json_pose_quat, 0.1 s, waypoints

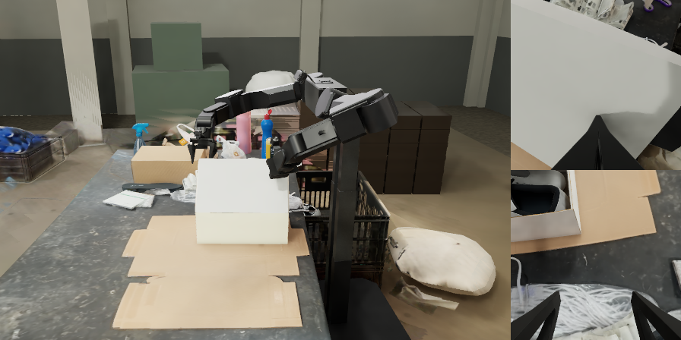R 514 45 198, 14 53 -83, 97 -25 0, 69. L 252 334 233, 22 -69 -69, -95 -31 0, 0. Camera 484 1844 811, -10 -93 -34, -99 11 0
{"right": {"position": [0.514, 0.045, 0.198], "rotation": [0.175, -0.756, -0.587, -0.229], "gripper": 0.069}, "left": {"position": [0.252, 0.334, 0.233], "rotation": [0.233, 0.744, -0.540, 0.319], "gripper": 0.000}}

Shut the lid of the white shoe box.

{"right": {"position": [0.514, 0.046, 0.199], "rotation": [0.177, -0.751, -0.592, -0.233], "gripper": 0.070}, "left": {"position": [0.253, 0.276, 0.187], "rotation": [0.198, 0.752, -0.576, 0.253]}}
